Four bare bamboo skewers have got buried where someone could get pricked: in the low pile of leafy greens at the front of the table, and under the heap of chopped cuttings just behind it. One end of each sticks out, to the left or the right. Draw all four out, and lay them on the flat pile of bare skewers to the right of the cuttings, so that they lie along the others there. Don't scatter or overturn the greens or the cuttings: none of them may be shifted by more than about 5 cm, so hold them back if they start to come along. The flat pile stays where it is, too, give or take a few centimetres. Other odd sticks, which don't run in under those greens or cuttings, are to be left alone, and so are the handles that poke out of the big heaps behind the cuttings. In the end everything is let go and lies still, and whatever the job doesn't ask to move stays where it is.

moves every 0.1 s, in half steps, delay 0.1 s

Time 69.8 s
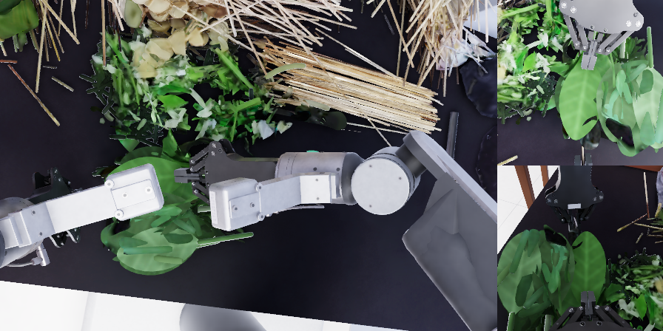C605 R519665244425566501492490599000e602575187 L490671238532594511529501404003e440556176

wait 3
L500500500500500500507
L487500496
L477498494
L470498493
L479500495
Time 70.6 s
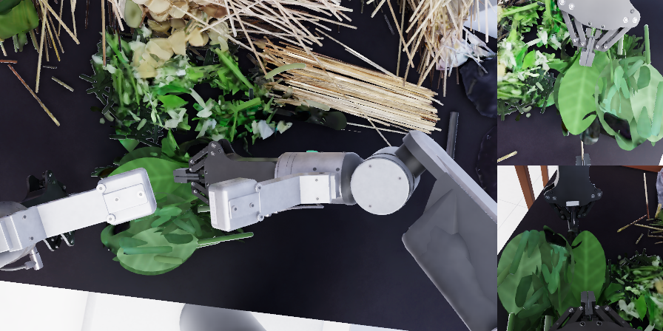C605 R519665244425566501492490599000e602575187 L488671237533594511529501404001e439554175

L482500496
L482500496
L480500497
L482500496
L483500498
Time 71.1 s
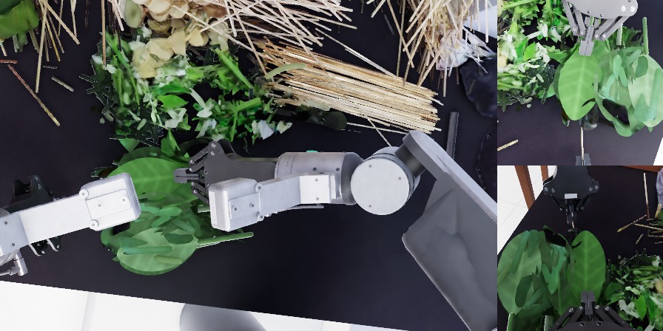C605 R519665244425566501492490599000e602575187 L485670236533594511529501404001e438553174

L485500497
L485500497
L487502497
L491502500
L494502501
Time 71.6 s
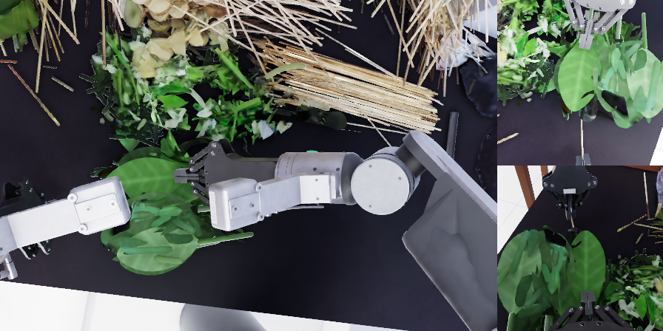C605 R519665244425566501492490599000e602575187 L483670235533594511529501404001e437552174

L496500500
L496500500
hold
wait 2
L487498497
L474498493
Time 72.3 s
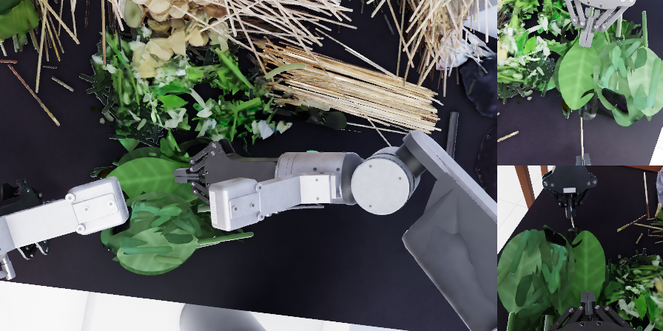C605 R519665244425566501492490599000e602575187 L482670235533594511529501404001e436551174

L452496486
L438496480
L427496477
L425496473
L452498482
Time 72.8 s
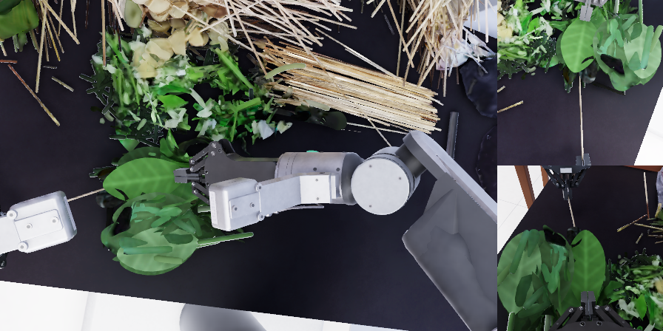C605 R519665244425566501492490599000e602575187 L469669231533594511529501404001e433545173

L452498482
L443494480
L445496481
L446494483
L441490481
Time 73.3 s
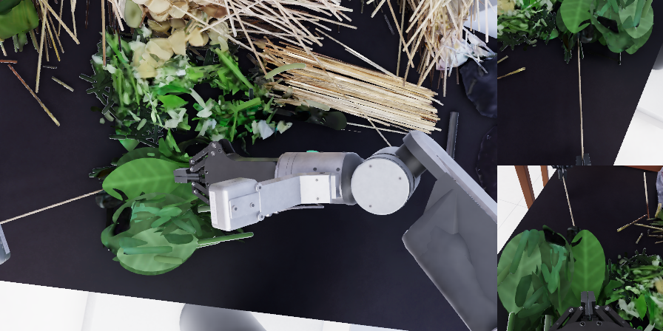C605 R519665244425566501492490599000e602575187 L456668227533594511529501404001e429539172

L449492484
L466468495499504494500
L474440507501508488500e481460503
L476438515503508492500e484458504
L492450511503506492500
